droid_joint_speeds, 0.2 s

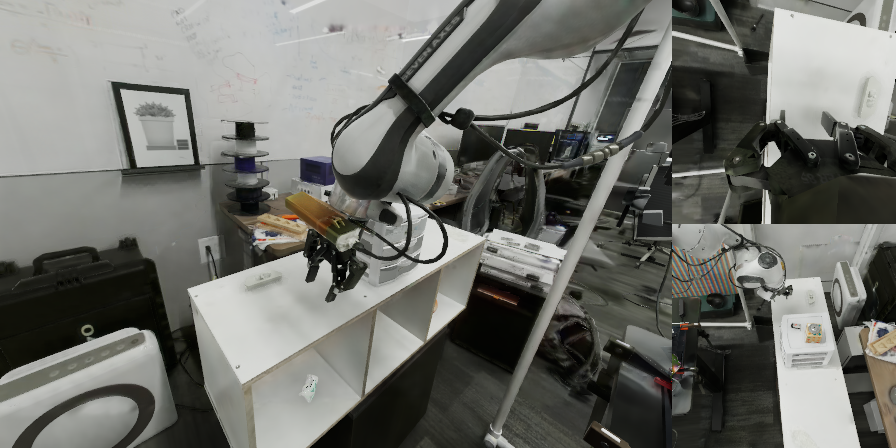R joints 23 36 -2 -111 27 157 82, 617 253 368, 13 25 -96, 99 7 15, 60. Camera 267 523 687, 70 -60 -38, -63 -77 6

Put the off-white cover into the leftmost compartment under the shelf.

[-0.31, 0.47, 0.17, 0.82, 0.32, -0.23, 0.15, 0.26]
